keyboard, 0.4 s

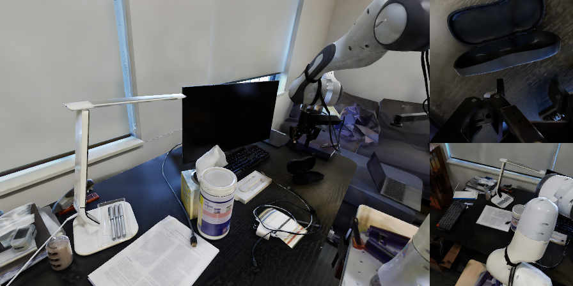R 434 447 881, 1 100 -1, -99 1 -17, 55. Camera 596, 4 47 88, 100 -8 0

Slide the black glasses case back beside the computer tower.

> d13 f6 s20 e16 l1 x32
